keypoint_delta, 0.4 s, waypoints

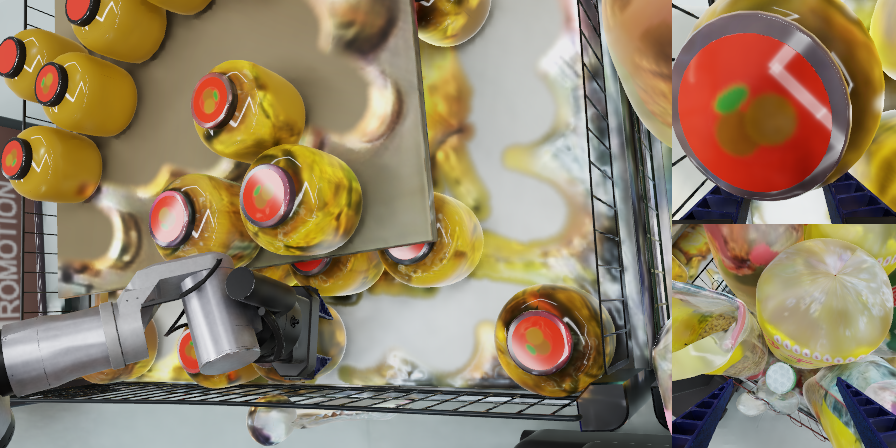R 270 444 -7, -32 82 48, 83 -1 56, 103. L -532 802 -73, -18 97 -17, -6 17 98, 57. Camera 1547, -54 84 10, 84 54 0

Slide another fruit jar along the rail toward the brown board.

L427500493496499494499501503
